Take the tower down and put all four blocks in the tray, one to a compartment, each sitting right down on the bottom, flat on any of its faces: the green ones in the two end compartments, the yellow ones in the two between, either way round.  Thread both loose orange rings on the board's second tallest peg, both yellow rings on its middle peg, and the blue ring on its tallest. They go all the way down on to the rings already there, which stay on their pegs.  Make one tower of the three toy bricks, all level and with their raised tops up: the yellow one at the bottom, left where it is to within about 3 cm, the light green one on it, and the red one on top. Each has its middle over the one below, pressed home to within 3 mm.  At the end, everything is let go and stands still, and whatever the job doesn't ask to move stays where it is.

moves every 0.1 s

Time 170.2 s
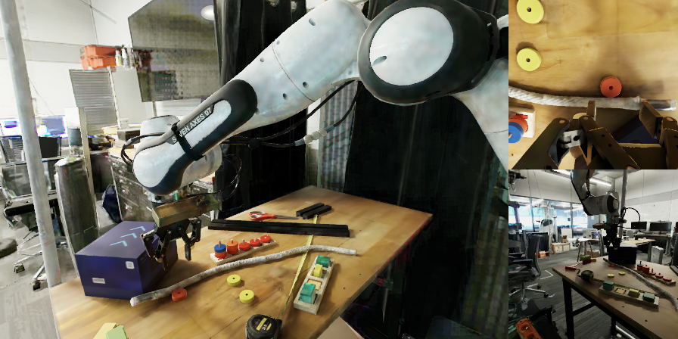C514 R448593395500600500421501438050e550488341

R496504499
R496502500
R496499501
R497498502
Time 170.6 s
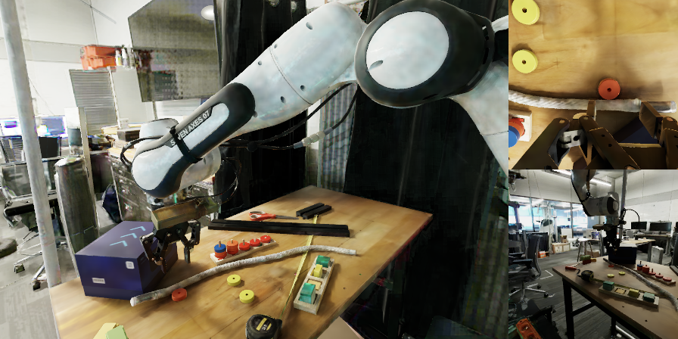C514 R447594394500600500421500439050e549489342

R498498501
hold
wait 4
R501507500
R501514500
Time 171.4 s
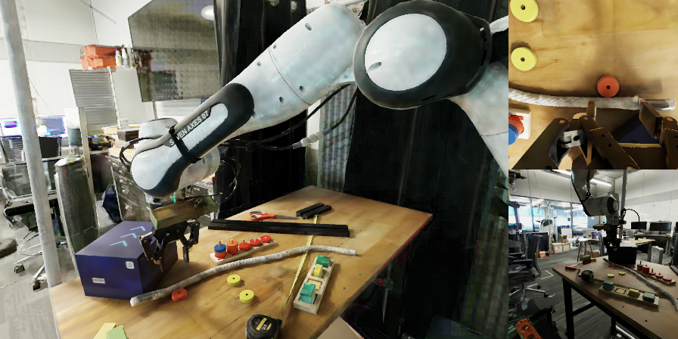C514 R447595394500600500421500439050e548490342

R500525500
R499533501
R498537502
R498535502
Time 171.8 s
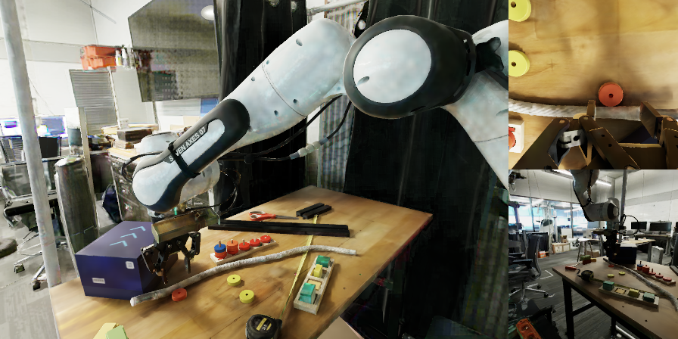C514 R447603394501600499421501439050e546493343

R498529502
R499523502
R499517502
R499513502
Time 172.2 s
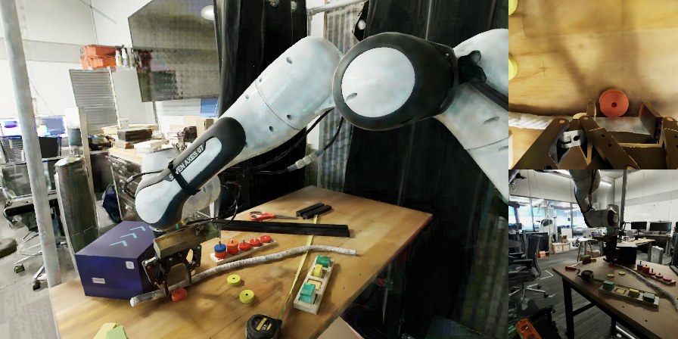C514 R447610394502600499421501439050e544496345

R500511501
R500510501
R500510501
R500508501
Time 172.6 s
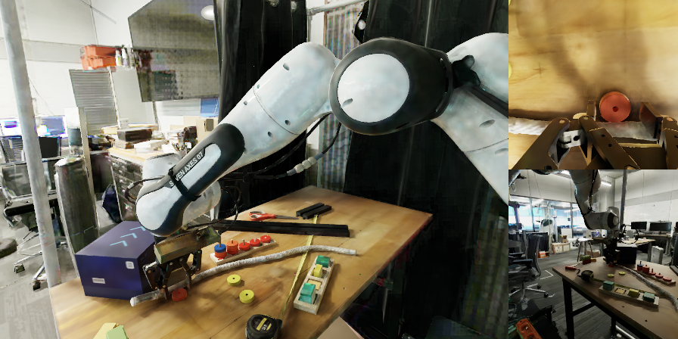C514 R447614394501600499421500439050e543497345

R501506501
R503505500
R503503500
R503501500
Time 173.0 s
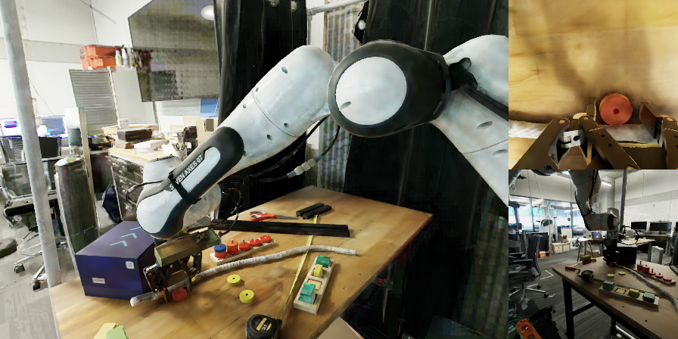C514 R446615394501600499421500439050e543498345

R503501500
R503501500
R503501500
R503501500
R503500500
R504499500
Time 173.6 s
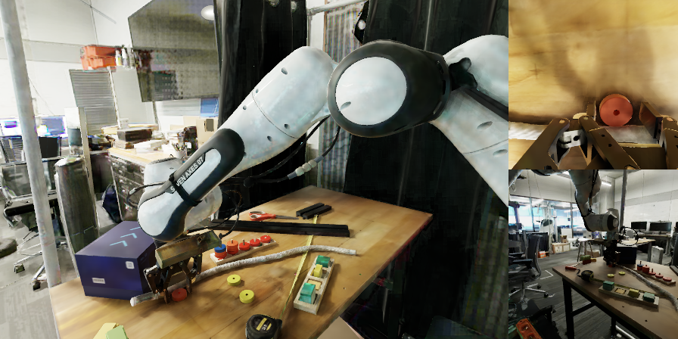C514 R446616394500600499421500439050e543498345

R504498500
R503496500
R503496500
R502496500
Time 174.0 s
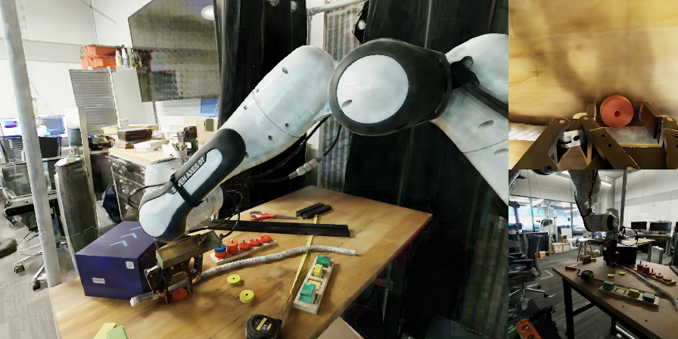C514 R447616394500600500421500439050e543497345

R502497500
hold
hold
hold
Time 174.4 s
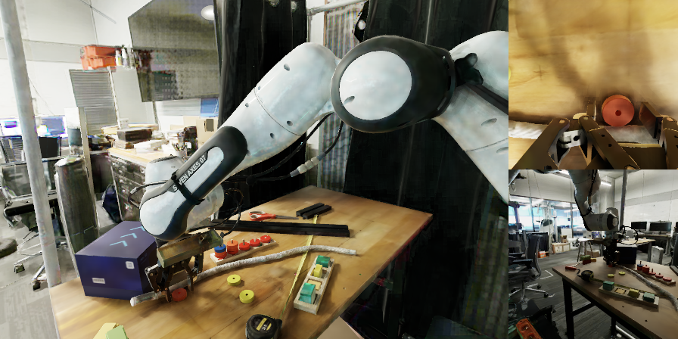C514 R447615394500600500421500439050e543496345

hold
hold
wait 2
R499501499500500500460
R499501499500500500460
